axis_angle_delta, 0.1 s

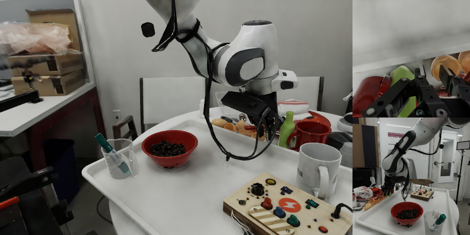R 786 -22 40, 23 0 -97, 15 99 3, 24. Camera 156 -364 403, 58 71 -39, 76 -65 -6

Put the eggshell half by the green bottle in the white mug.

position: 0.2 0.1 -0.9; rotation: 0.22 0.68 -0.70 0.9; gripper: 2.4
